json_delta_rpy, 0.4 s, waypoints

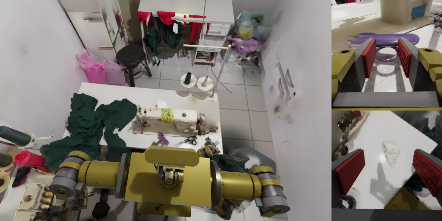R 291 -323 75, 35 -32 -88, -77 -63 -8, 64. L 288 56 40, 79 -50 -36, -53 -85 0, 29. Camera -40 21 1326, 42 2 -91, 8 -100 1

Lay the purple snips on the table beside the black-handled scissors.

{"right": {"position": {"x": -1.8, "y": -0.2, "z": -1.4}, "rotation": {"roll": 0.2, "pitch": 0.2, "yaw": 0.0}, "grip": 0.80}, "left": {"position": {"x": 0.1, "y": 1.1, "z": -21.0}, "rotation": {"roll": 0.6, "pitch": 0.0, "yaw": 0.1}, "grip": 0.25}}
